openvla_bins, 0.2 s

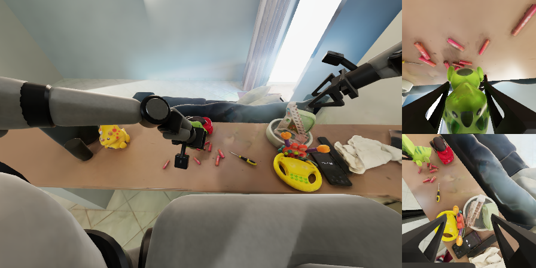R 398 -124 445, -44 33 84, 61 -58 55, 89. L -36 31 513, 9 29 95, -98 -15 14, 70. Base. Camera 491, 0 -69 -73

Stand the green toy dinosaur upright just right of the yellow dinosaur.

128 128 128 128 128 128 252 107 131 129 127 126 124 177 128 128 128
